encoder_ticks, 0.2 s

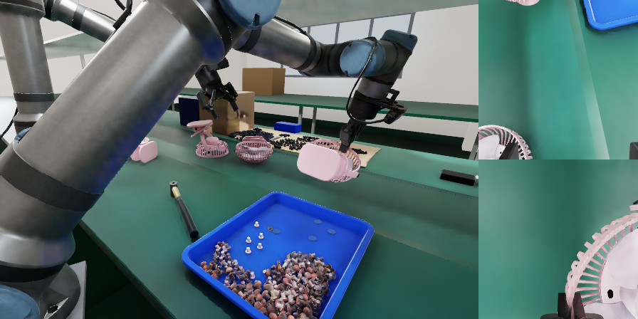R joints -84 -135 -57 -76 109 82, 793 -260 147, 0 31 -95, -96 -25 -8, 6. L joints -92 -93 -112 -45 65 74, 543 43 227, 27 -45 -85, -96 -22 -19, 87. Camera 162 -717 365, 46 82 -34, 87 -49 0
1097,517,1404,1181,3293,2978,6,1004,989,770,1530,2792,2887,87

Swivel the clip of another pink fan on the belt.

1160,536,1395,1143,3253,3293,0,894,993,709,1779,2931,2960,88
